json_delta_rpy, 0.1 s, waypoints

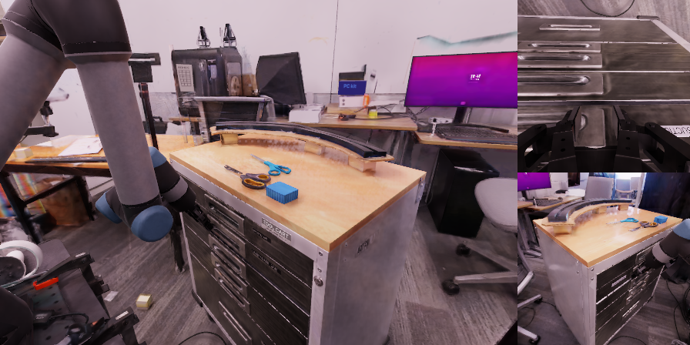R 481 170 -170, 47 1 -89, -2 100 0, 36. Camera 188 -482 294, 58 72 -39, 77 -64 -3

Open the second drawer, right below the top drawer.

{"arm": {"position": {"x": -1.6, "y": 1.3, "z": 0.0}, "rotation": {"roll": 0.1, "pitch": 0.2, "yaw": 0.1}, "grip": 0.00}}
